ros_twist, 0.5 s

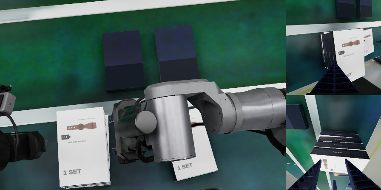R 299 61 208, 14 29 -95, -99 0 -14, 58. L 300 215 207, 24 -42 -87, -11 -91 41, 0. Camera 139 16 1079, 27 -3 -96, -11 -99 0

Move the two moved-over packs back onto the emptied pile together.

right_twist: {linear: {x: -0.019, y: 0.007, z: 0.000}, angular: {x: 0.00, y: 0.00, z: 0.00}}
right_gripper: {position: 0.057}
left_twist: {linear: {x: -0.017, y: 0.008, z: 0.000}, angular: {x: 0.00, y: 0.00, z: 0.00}}
left_gripper: {position: 0.000}
